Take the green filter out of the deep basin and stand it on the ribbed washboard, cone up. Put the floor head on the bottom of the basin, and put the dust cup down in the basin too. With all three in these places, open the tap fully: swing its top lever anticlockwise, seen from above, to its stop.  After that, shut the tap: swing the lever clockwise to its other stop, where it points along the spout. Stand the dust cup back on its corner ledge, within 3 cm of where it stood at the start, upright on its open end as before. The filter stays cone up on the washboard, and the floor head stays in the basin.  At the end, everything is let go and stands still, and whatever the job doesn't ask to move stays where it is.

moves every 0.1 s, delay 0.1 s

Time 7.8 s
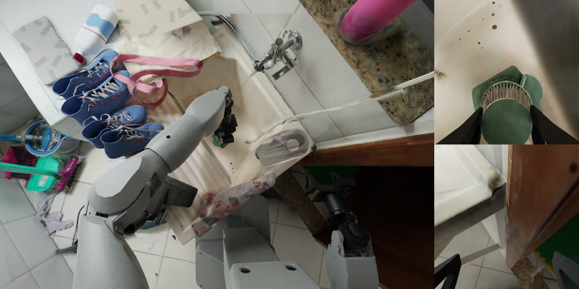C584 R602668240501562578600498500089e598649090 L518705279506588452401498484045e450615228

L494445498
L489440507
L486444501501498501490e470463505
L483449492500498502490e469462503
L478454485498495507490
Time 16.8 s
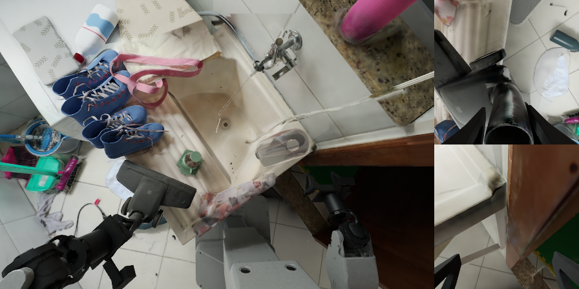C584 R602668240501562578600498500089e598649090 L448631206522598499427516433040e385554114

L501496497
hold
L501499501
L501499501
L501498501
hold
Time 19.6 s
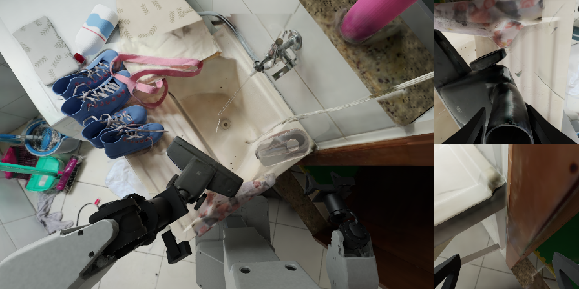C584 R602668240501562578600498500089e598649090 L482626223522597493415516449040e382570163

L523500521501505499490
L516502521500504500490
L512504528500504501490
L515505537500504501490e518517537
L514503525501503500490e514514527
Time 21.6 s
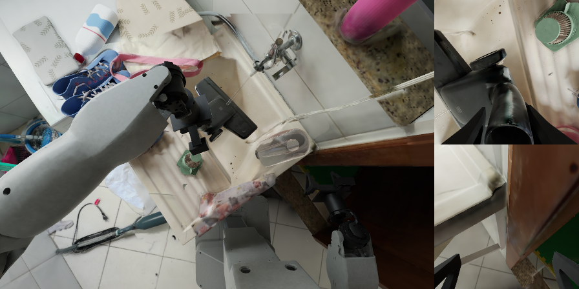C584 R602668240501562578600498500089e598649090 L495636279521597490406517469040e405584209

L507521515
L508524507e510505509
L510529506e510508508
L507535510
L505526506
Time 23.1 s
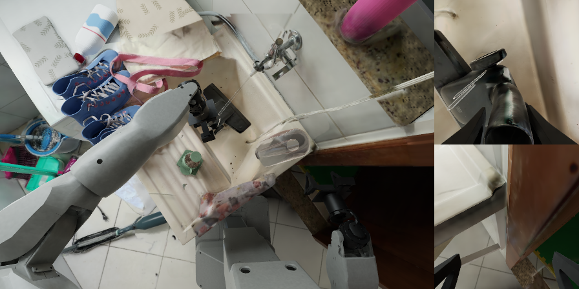C584 R602668240501562578600498500089e598649090 L500679289519598490406516471040e419602215

L505537501
L503528498
L503527496
L504526498
L505526500
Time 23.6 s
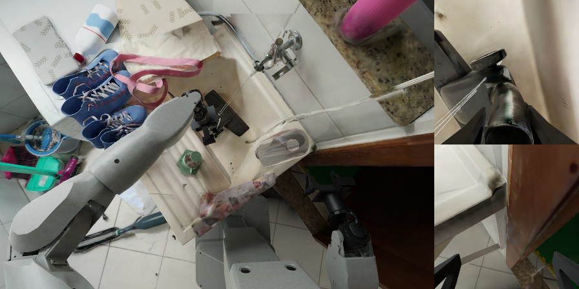C584 R602668240501562578600498500089e598649090 L501693289520598490406516471040e423607215

L503524497
L503519497
L504514498
L504511499
L503510499
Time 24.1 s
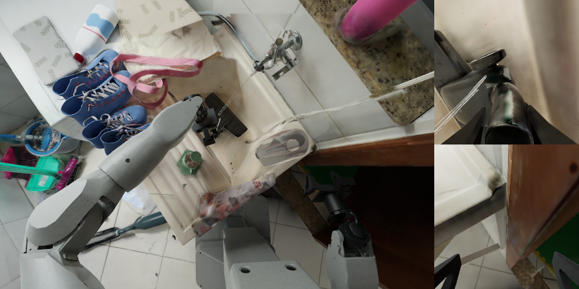C584 R602668240501562578600498500089e598649090 L501702289519598490406516471040e426611215

L503510498
L503510498
L503510498
L503509498
L503506498
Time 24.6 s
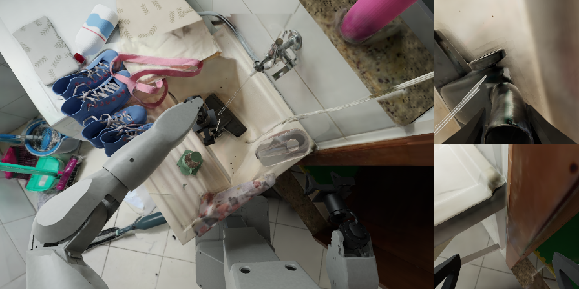C584 R602668240501562578600498500089e598649090 L501705289519598490406516471040e427613215

L503503498
L503502498
L502501499
L503502498
L503502498
L502501499
L501501499
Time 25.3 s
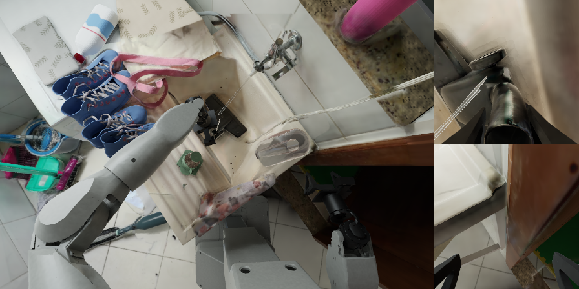C584 R602668240501562578600498500089e598649090 L501706289519598490406515471040e428613216

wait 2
L500504499
L500507499
L500500500
L500500500
L498502500
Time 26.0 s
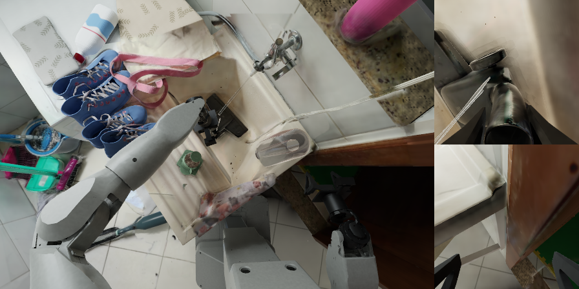C584 R602668240501562578600498500089e598649090 L502706289520598490406516471040e428613216

L497502499
L498502499500500500523
L498502499500500501523
L498502499500500501519
L496502498
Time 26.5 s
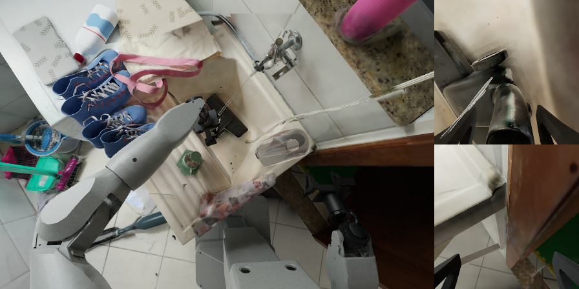C584 R602668240501562578600498500089e598649090 L503706290520597490406517471059e428613216

L497502498
L498502499
hold
L499481500
L499462500
L502448500498495497505
L499442504498490495505
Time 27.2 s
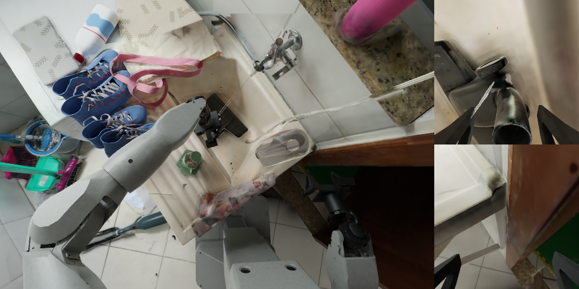C584 R602668240501562578600498500089e598649090 L504699287520597488406516471061e425611215

L500444498496486493509
L499448492494485493507
L501449491493485493510
L502449490493484493508e482492487
L504449489493484493511e483494486
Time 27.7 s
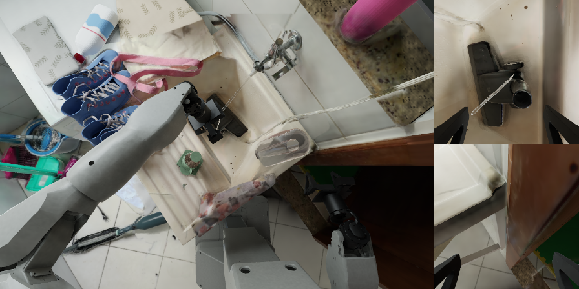C584 R602668240501562578600498500089e598649090 L506671285535593486419522446074e416602212

L506450488493484492507
L508456483493485493506
L509455482493485493500
L511454483493485493500
L512454483493484493500
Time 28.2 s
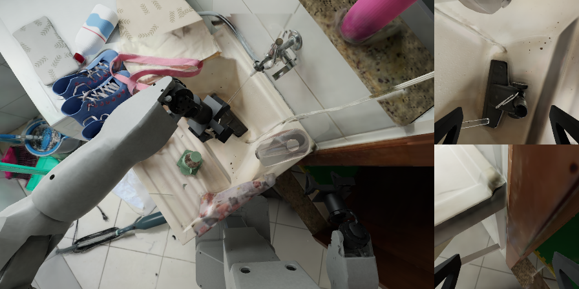C584 R602668240501562578600498500089e598649090 L511645278551585487441524423084e409598206

L515456481493484493500
L516455479494485493500e491500488
L516456479494485493500e492502488
L518460476492485492500
L517462475491485493500
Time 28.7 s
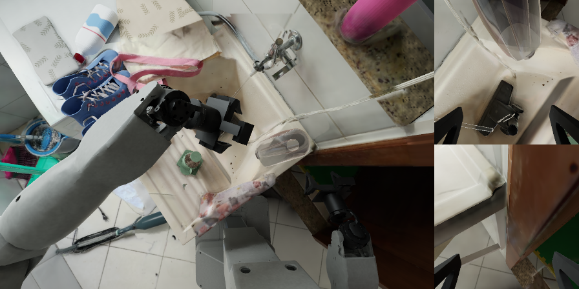C584 R602668240501562578600498500089e598649090 L520620270565575495469521407084e404596201

L517460477493485493500
L518460481494485493505
L520466482493485493505
L526478485493487493500
L530486488493490494500
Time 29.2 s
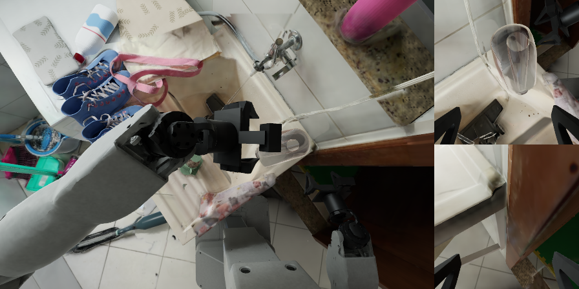C584 R602668240501562578600498500089e598649090 L529600261575566508500512401088e403597199

L529491490494492495500
L526496494496494495500
L522499497497495496500e509503510
L519503498496496497500e505495510
L512499500498497499500
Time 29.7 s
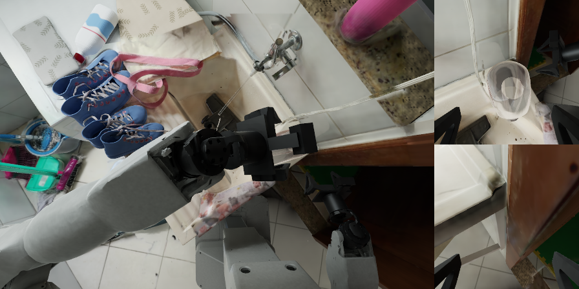C584 R602668240501562578600498500089e598649090 L543598258579560512514501401088e411605204

L508493506501496499500
L510497501499498499500e502493507
L511500499498498498500e499488507
L507498501
L504494505502497499500
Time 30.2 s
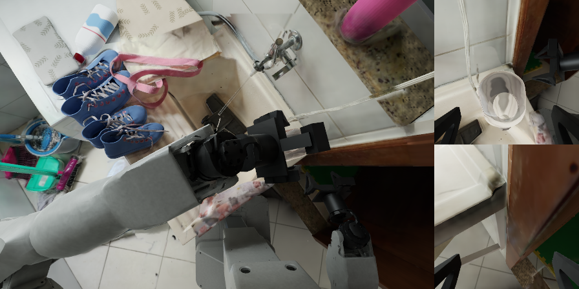C584 R602668240501562578600498500089e598649090 L548598258579559514518498402088e412603207

L505498502500498499500
L505499499e497489504
L503501498e495487503
L499498501
L497494505
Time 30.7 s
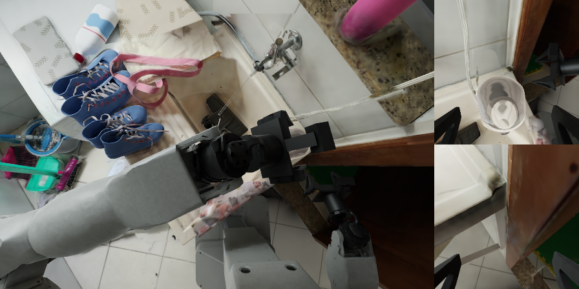C584 R602668240501562578600498500089e598649090 L550598258580559515520497402088e412601209

L498499503
hold
hold
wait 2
L506510500500495500500
L513521499500491500500
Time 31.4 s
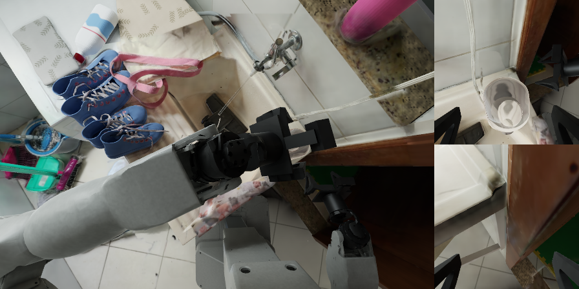C584 R602668240501562578600498500089e598649090 L549597260579558519523500403088e412600209

L518529493498494499500e508512501
L520532490497497499500e506505503
L513523499
L510512507
L511514503e503492508
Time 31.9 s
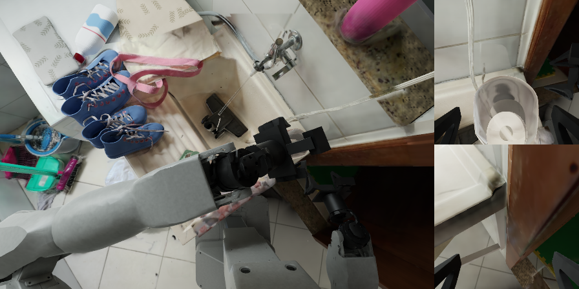C584 R602668240501562578600498500089e598649090 L555610260577558527533500405088e414605209

L510516499e501488509
L504504501500501501469
L500494505501500500469
L500498502500500500482
L501499501500500499485
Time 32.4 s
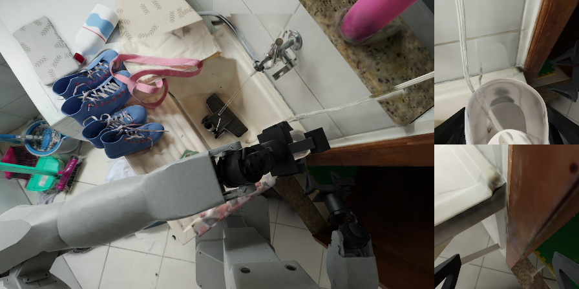C584 R602668240501562578600498500089e598649090 L558615260577559525532499405074e415602211

L501499500500500499485
L501499500500500499485
L501485500
L501472501
L501476501
L502485502e499487506
L502498499e499491504
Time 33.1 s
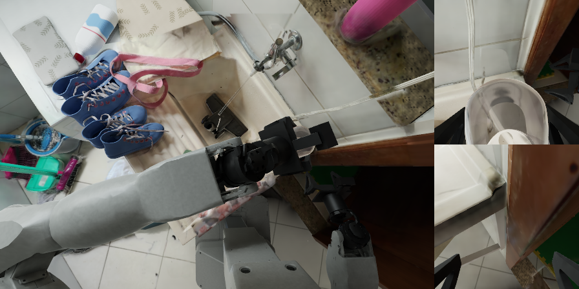C584 R602668240501562578600498500089e598649090 L557608261577558526532499405074e415600213

L501498498
L499495501
L500495501
L500498500
hold
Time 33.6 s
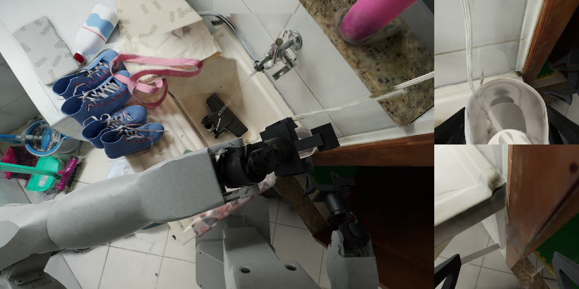C584 R602668240501562578600498500089e598649090 L558608261577558525532498405074e415598213

hold
hold
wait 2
L486501505500505500490
L472501510500509500490
L464500517501507501490
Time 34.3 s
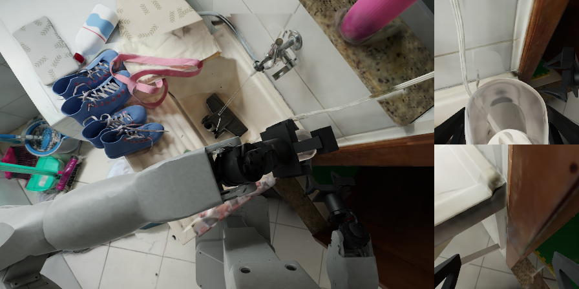C584 R602668240501562578600498500089e598649090 L556608259580557518524497403074e413596212

L462499524502506502490e476471487
L464499518500510501490e480473488
L468497514500510500490
L468502517502509500490
L466512516501511500490
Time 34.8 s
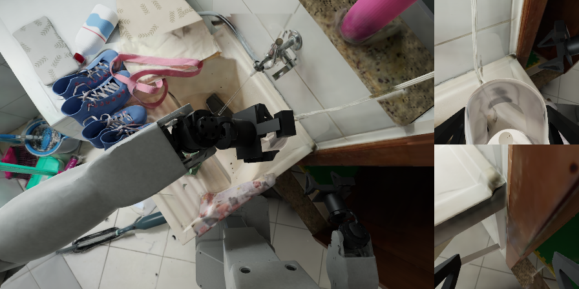C584 R602668240501562578600498500089e598649090 L539608266581558505507499400074e404586206

L474513511499509501490
L486522508499508501490
L495529504500511500490
L499532501499512499490
L501535499498511500490
